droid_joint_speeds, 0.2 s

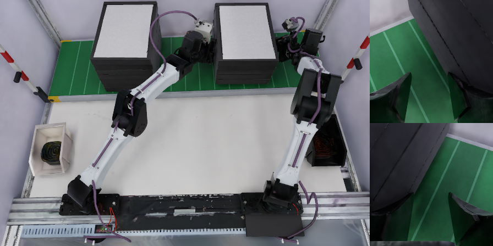R joints -18 134 99 3 -41 -18, 605 -384 89, 81 44 -39, 45 -89 -8, 52. L joints -36 162 151 -13 -7 -5, 602 -110 97, 81 -44 -39, -46 -89 5, 54. Camera -177 -51 953, 46 3 -89, 0 -100 -4

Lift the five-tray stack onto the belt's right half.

[-0.01, 0.06, -0.04, 0.06, 0.07, -0.02, 0.35, -0.02, 0.01, -0.20, 0.16, 0.03, -0.01, 0.34]
